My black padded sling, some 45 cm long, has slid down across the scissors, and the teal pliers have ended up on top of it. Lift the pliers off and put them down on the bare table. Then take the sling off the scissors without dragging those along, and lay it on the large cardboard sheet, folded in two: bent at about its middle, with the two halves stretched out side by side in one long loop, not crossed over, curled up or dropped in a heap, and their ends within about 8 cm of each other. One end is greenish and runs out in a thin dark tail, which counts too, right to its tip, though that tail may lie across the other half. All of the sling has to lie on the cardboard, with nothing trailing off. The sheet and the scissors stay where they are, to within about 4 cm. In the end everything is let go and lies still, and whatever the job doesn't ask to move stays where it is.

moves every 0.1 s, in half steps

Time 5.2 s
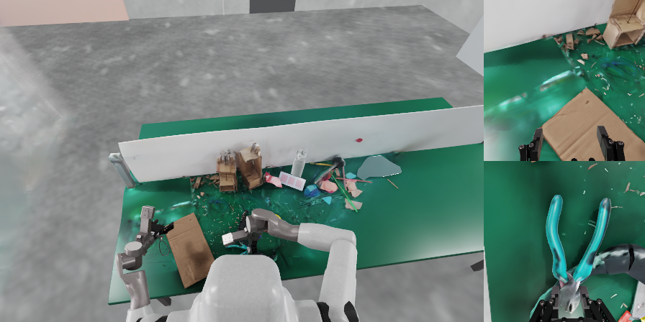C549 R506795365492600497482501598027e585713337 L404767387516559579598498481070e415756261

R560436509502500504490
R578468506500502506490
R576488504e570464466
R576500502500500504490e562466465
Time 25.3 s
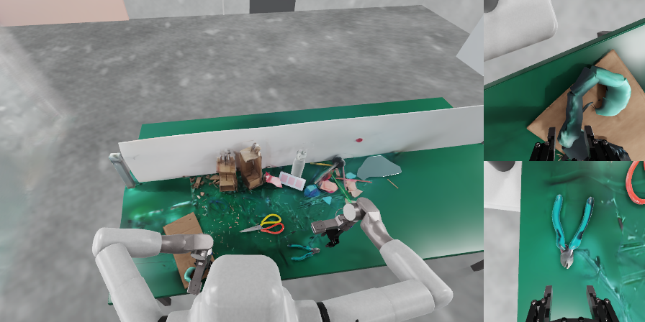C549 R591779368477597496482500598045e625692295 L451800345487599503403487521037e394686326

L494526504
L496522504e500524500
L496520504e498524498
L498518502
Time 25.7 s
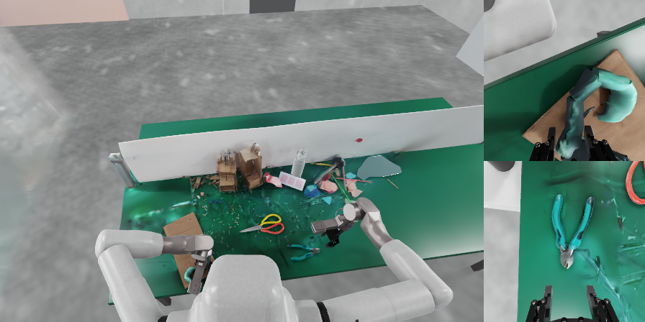C549 R591779368477597496482500598045e625692295 L450804345487599502403487521037e395689326

L498516504
L498516504
L498514504
L498508500500500502463
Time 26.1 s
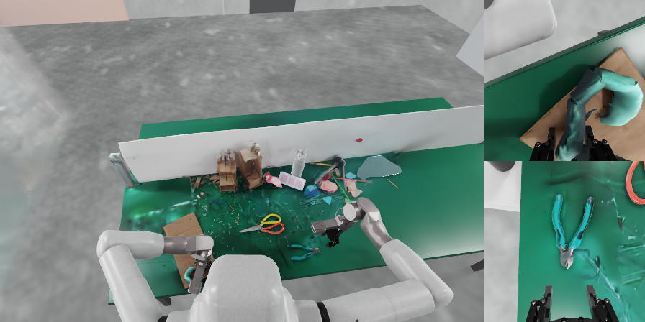C549 R591779368477597496482500598045e625692295 L450806346487599503403487521032e395691327

L498504498502500502463
L498502498500500502474
L498502496500500502483
L498502498500500500483
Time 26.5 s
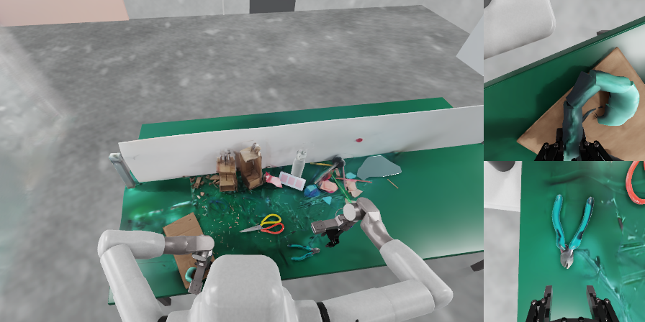C549 R591779368477597496482500598045e625692295 L450806346486599503403486520017e396691327

L498502498500500500484
hold
hold
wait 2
L500476502500512500490
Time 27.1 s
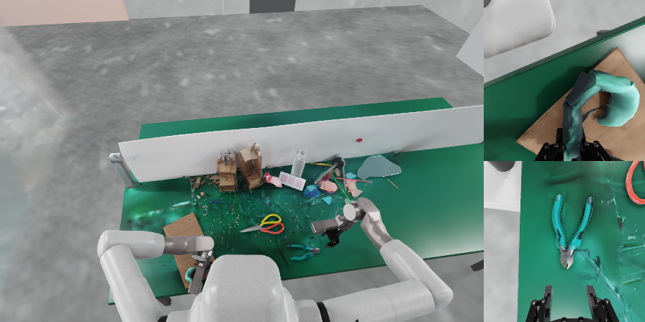C549 R591779368477597496482500598045e625692295 L450806346486599503403486522017e395690327

L500452502498524498490
L501422512500534496490
L501406516502538496490
L505400518502542494490e468456468
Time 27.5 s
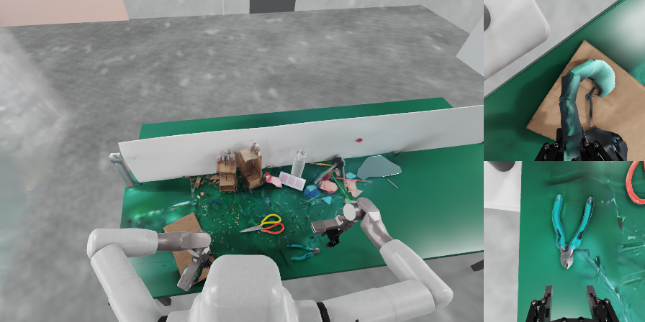C549 R591779368477597496482500598045e625692295 L449792346489599503412488546017e392682324

L505400518502542494490e470462466
L507416514502540494490
L507428512502542494490
L508436508500542494490
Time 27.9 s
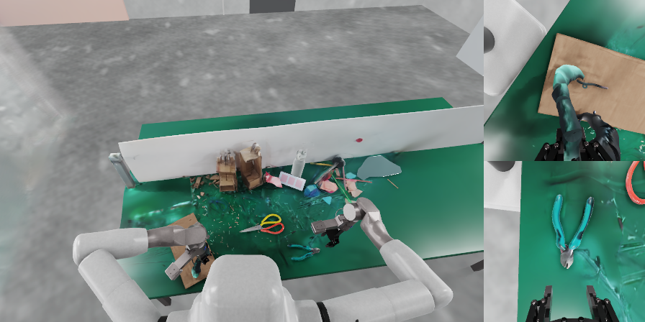C549 R591779368477597496482500598045e625692295 L450777347493600505430492571017e387676318

L510436508500540494490
L510436508500540494490e499450484
L510438505500540494490e513414485
L502434506502544498490
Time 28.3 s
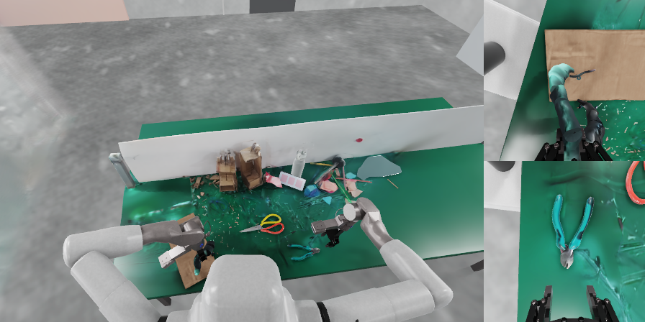C549 R591779368477597496482500598045e625692295 L452766347499600505453495588016e386668315

L500430506502544498490
L502440504500538498490e513430475
L504446506500532498490e523420475
L498460508502524500490
